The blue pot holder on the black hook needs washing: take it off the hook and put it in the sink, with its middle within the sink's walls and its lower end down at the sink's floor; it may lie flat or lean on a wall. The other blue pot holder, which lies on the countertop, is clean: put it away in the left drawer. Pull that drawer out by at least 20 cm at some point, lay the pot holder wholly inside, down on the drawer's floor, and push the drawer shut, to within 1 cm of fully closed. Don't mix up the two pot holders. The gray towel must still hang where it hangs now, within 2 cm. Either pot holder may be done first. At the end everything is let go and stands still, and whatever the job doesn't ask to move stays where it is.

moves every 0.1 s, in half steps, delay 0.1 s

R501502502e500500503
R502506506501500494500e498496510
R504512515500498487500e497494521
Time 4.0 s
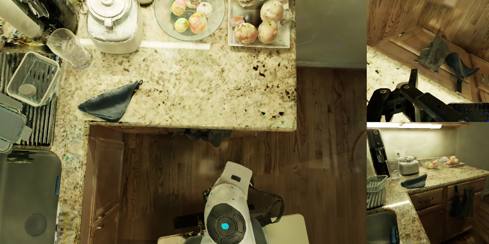C583 R537699226520597510411522461088e556624104

R508518525501498479500e494488536
R508526538501496470500e492484553
R504530551504494463500e488482570
R497534565505492459500e482482585
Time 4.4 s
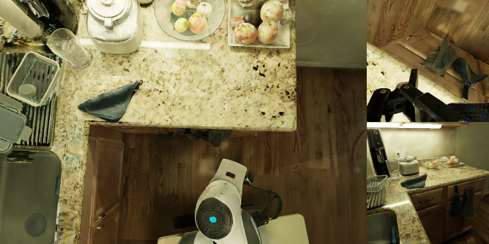C583 R540703228532594510415533459088e555623109

R488536580508488457500e476482600
R477538592512484454500e471484612
R465542602515480452500e465490622
R447546608517474452500e461496628
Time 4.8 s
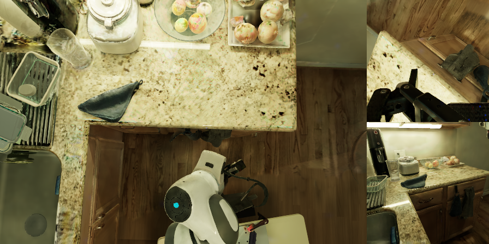C583 R540708236550585516427551455088e553621119

R428554614520470455500e454504633
R409562616523464458500e446512635
R388570616526458463500e440522635
R367580609526454468500e436530633
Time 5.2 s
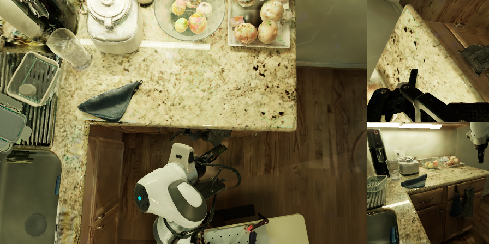C583 R529718252565566537454573450088e546622138

R347590600525450474500e432540631
R328598587526446481500e427550625
R313608571525444487500e426558618
R303618553523442494500e425566611
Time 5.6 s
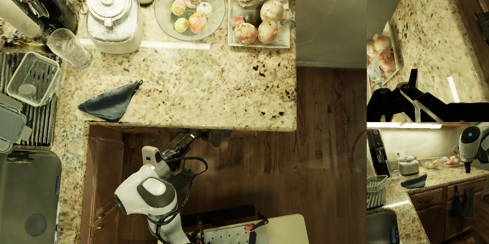C583 R509730262561553559476583450088e538626153

R296624533520442499500e423572602
R297628514517442504500e426576592
R300628496512444508500e430578581
R307626480507446512500e433578570
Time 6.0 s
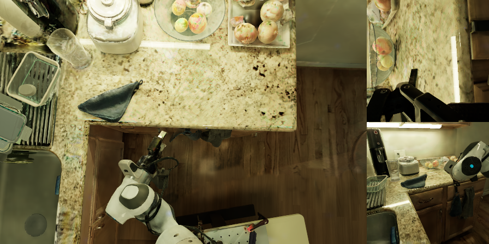C583 R477751264536544582496589454088e526637168

R320620467504450515500e439578561
R334610458503454516500e444574551
R353598453501458517500e452568542
R371586453498464517500e458560534
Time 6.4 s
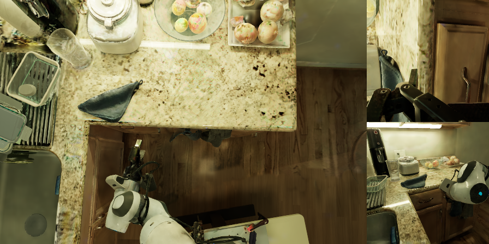C583 R453769256512544589503589455088e517647175

R393570458497472515500e466552528
R416552468497478513500e475542520
R439532483499484511500e483528514
R459516495499490508500e491518508
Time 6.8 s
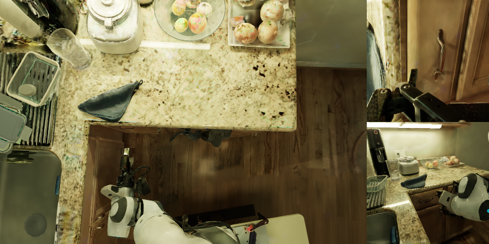C583 R440779249498546589504589454088e513653179

R474504503501496507500
R481498505499498506500
R482496507
R483496504
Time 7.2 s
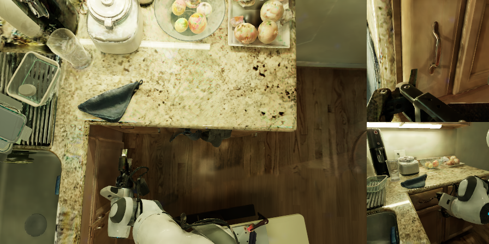C583 R439780249497546589504589454088e512654179

R484496506
R487498503
R491500502
R496502501
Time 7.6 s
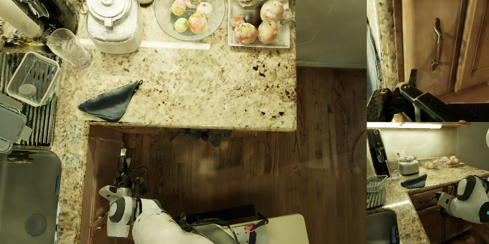C583 R437779249495546589502589454088e512655179

hold
hold
hold
hold
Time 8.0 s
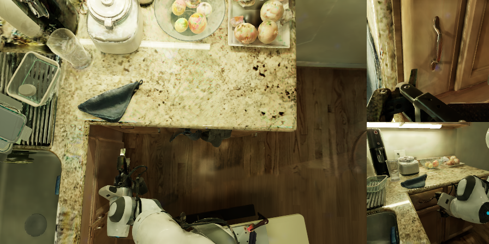C583 R437780249495546589502589454088e512655180

hold
R499504511500500500493
R499508521500500500493
R498520548500500500476
R499534571500500500482
R501532564499500498484
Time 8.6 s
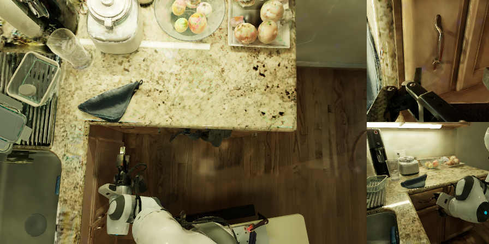C583 R436781253494545589502589455068e512657181

R500538570499500498475
R497542575499500498480
R495536569499500496483
R494538575499500496484
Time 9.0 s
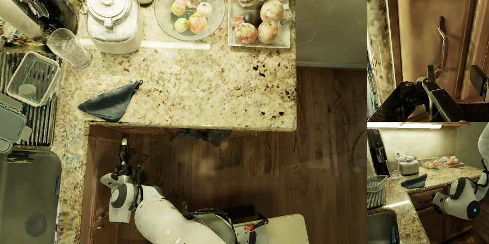C583 R436785262494545589501589455046e511662185

R494542580499500496492
R494542580499498496493
R495542579
R497536562
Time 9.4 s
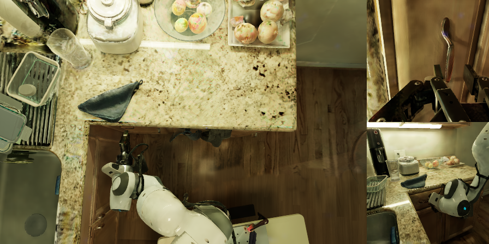C583 R436791274494545589501589455033e510670189

R497528549
R496516529497500497466
R497508518497500497466
R498502510499500496469
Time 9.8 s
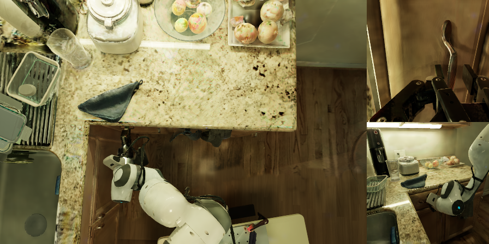C583 R435794279495545589501589455021e510675192

R501500507499500496479
R502500506499500496488
R501500504499500496490
R501500504499500496490
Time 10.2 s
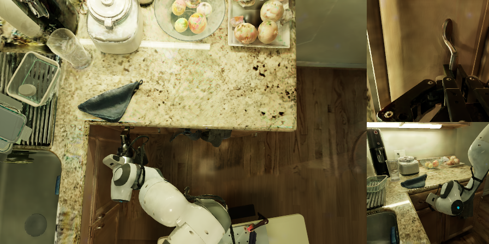C583 R435794279495545589501589455010e510675191

R501500504499500496490
R501500504
R501500504
R501500504
R501500504
R502500499
R501500492
R501500460
R500500430
R500500402
R498500375
R498500365
R498500359
